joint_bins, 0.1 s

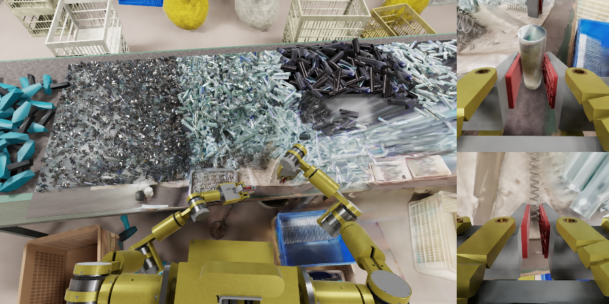R joints -46 87 -144 71 36 -97 -129, 531 -261 14, 0 0 -100, -4 -100 0, 9. L joints -98 -96 145 -93 -15 46 14, 462 -91 42, 33 -78 -53, -92 -39 0, 20. Camera 48 33 1249, 46 0 -89, 3 -100 1

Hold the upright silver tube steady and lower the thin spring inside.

129 127 129 130 129 126 129 25 128 128 128 128 128 128 128 44
